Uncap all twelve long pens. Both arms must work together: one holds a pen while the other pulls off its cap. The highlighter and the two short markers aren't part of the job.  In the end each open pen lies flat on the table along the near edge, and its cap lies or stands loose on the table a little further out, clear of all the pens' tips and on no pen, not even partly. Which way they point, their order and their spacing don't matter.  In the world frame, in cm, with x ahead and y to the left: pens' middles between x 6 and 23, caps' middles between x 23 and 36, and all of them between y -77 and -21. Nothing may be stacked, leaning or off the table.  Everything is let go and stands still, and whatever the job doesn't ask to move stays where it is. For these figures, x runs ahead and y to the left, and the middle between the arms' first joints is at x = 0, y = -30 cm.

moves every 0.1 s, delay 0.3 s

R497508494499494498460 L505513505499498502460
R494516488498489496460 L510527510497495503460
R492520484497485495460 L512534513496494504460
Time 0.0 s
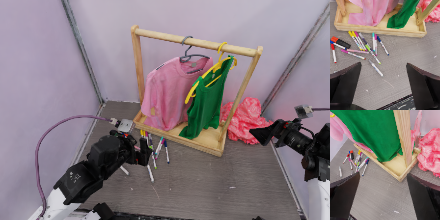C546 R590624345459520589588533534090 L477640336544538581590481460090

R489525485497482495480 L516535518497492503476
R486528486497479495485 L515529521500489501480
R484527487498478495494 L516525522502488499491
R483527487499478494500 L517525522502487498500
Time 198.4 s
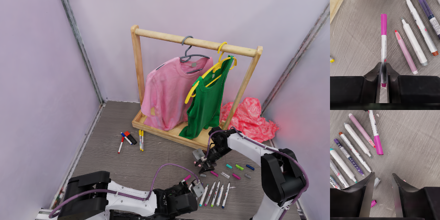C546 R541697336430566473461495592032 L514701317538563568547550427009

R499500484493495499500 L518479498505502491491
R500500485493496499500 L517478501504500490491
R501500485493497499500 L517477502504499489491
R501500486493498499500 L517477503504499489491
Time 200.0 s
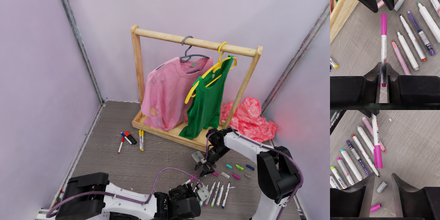C546 R540697331433565463453502588032 L520696315544556570548551429009

L498503499
L498503499
L498502499
L498503500
L498502500
R493498494500497501500 L499502500
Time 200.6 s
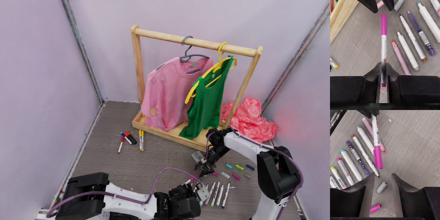C546 R540697331433565463453501588032 L520696315544556570548551429009

R486497487501493501500 L498502499
R481497481501491500500 L499502499
R478497478501489500500 L499502499
R484497482501491500500 L499502500
R490497487501494500500
R495497493501497500468
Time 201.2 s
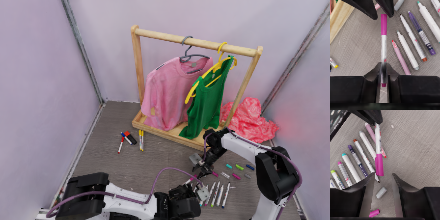C546 R536697328435564460448501585032 L520696315544556570548551429009

R498497496501498500468
R499497497501499500479
R499497498501499500488
R499497498501499500488
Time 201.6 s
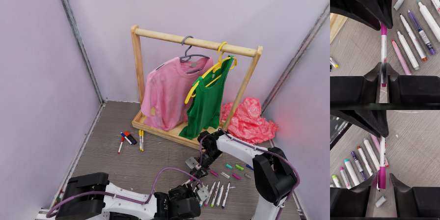C546 R533697325437564456443501582017 L519696315544556570548551429009

R499497498501499501488
R505500502503499498490 L496505498499501502491
R510502506504499496490 L491508497499501504491
R517505511506500493490 L485512496499501506491
R523508516508500491490 L480515494498501509491
R529508520509500488490 L473517493498501512491
R535507524511500486490 L468518492498501514491
R539504527508500490490 L468513489499501510491
R541501528504500495490 L470509486499501506491
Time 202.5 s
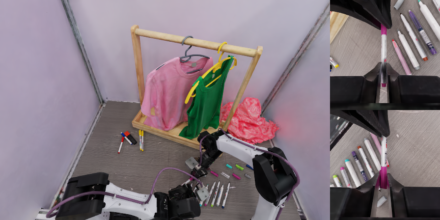C546 R533697325438565456443501582013 L519696315544557570548551429009

R532500517499507500490 L483502491496497498491
R524506504495513500490 L497495497493493491491
R514509499494519500490 L502497501491489489491
R506507502495524501490 L504500501489488488491
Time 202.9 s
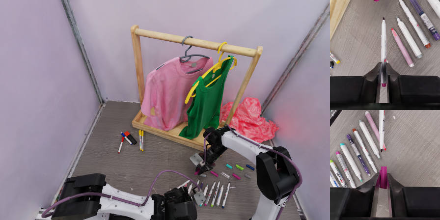C546 R541697333440570462446498584013 L514698313541560568542554427009

R497501512500527503490 L506500503489487486491
R493499517502529504490 L508500503489487485491
R491501517502531504490 L508502502489487485491
R490503518501531504490 L508503502489487485491
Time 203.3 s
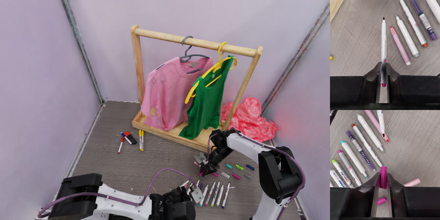C546 R545700332435569467459505591013 L513698312541562567551546427009

R488503519502532504490 L508504501490487485491
R488502521503532504490 L507506502490487485491
R486502521504532504490 L505509501491487485491
R487502523505532503490 L503512502491487485491
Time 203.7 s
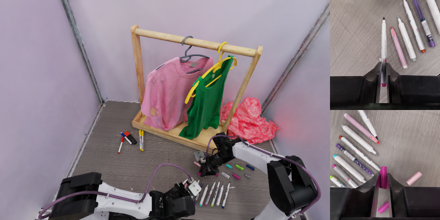C546 R544702333428568486486505599013 L514700313540564565562533429009

R489503525506533502490 L499515501491487486491
R491503527507534501490 L496518501492487487491
R492502527508535501490 L497517501492486487491
R493500529509535501490 L500514501493486486491
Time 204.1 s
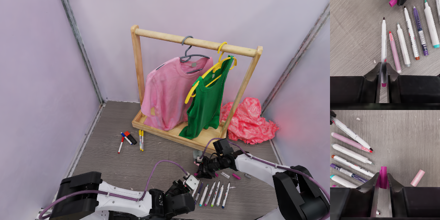C546 R540705333424565504512507599013 L516700313542564565573519434009

R495499529510536502490 L501513502493486485491
R496499530511537502490 L501512502494486485491
R500500527510529501490 L497515502495489490491
R503499525508522501490 L496516502497492495491
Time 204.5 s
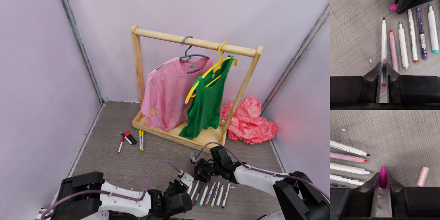C546 R537709333429567523536507593013 L515704313542564565581507442009

R505498524507515500490 L494516502498494499491
R506502519505511499490 L493516503499495501491
R507506514504508498490 L492515503499496502491
R504506515503506498490 L494513503500496502491
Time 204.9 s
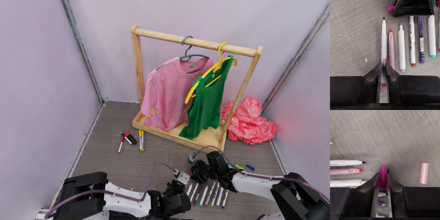C546 R535711335436566539555504584013 L516707313542563565585497448009

R502504517504505499490 L496511503500497502491
R502502517505505499490 L497508503500497501491
R503502516504505498490 L498505503
R504502514503505498490 L500502503500497499491
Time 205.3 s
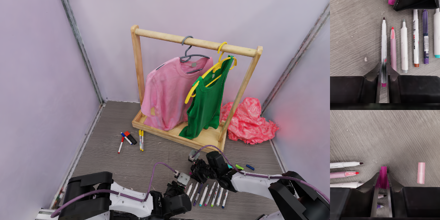C546 R535712336437566541558504582013 L515710313540565565586499449009

R504502513503505498490 L500501504500497499491
R505502513503505498490 L500501503500497499491
R505502512503505498490 L500501503501497498491
R505502511503505498490 L500501503501497498491
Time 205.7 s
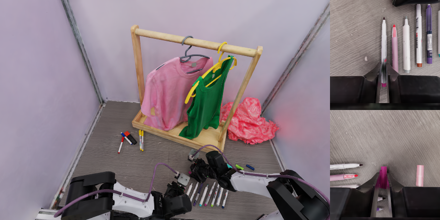C546 R535711337437565541558504582013 L515711313539566565586500449009

R504502508502504498490 L500500503
R504501505501503498490 L499499503
R503502502 L498499503
R503502500 L498500502
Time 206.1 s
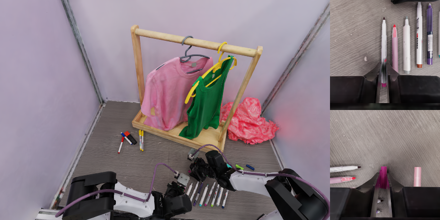C546 R535712339437565544559503581013 L515712313538566565587499450009

R502501499 L498500502
R501501499 L498501501
R501501498 L498501500
R500501498 L498502500
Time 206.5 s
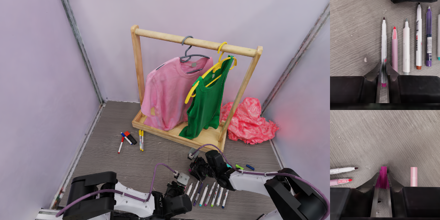C546 R535712341439565546561501580013 L516711313538565566587498451009

R501501498 L498502499
R501501498 L498502499
R501501498 L498502499
R501501498 L498502499
R501501498 L498502499
R501501498500500500514 L498501499499501501514
R500501498500499500511 L499501499499501501508
R500501498500499500510 L499501500500501501507
R501501499
